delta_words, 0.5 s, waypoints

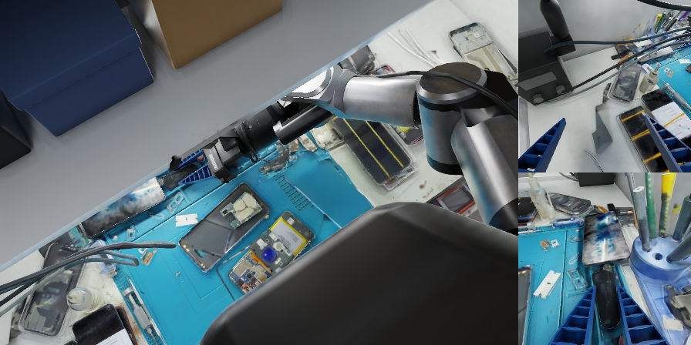R -147 789 265, -80 48 -35, -40 0 91, 26. L -402 638 -136, -15 56 81, 98 1 17, 101. Camera 793, 0 95 32, 100 0 0

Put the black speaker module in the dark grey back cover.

R right 6 up 15 away 3 tipaway 0 close 15
